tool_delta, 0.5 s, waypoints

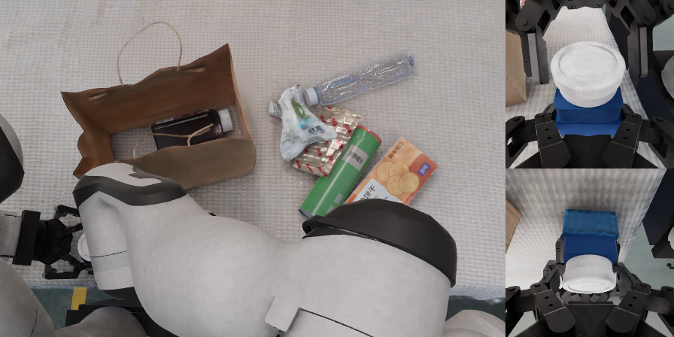R -289 931 49, -71 71 0, -1 -1 -100, 72. L -300 987 52, 82 57 -8, -10 0 -99, 60. Camera 1010, 0 98 21, 100 0 0

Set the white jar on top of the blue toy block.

R497499494500500499501 L497500499500499500525
